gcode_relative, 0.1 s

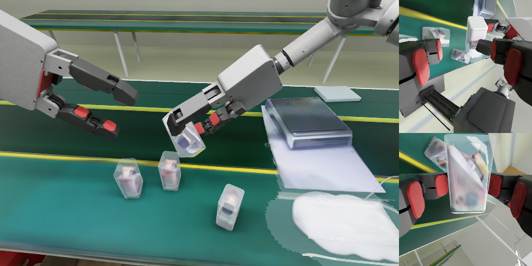R 546 48 233, -7 77 -63, -54 50 67, 51. L 529 205 306, 0 -82 -58, 1 -58 82, 106. Base. Head 0 42. Camera 134 2 601, 74 0 -67, 0 -100 -1

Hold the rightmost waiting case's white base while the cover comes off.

T1 G91 G1 X-4.8 Y7.4 Z1.2 A-2.4 B-8.2 C8.3 S40.9
T2 G91 G1 X-0.6 Y-2.9 Z-0.2 A0.1 B-0.2 C-0.1 S106.0
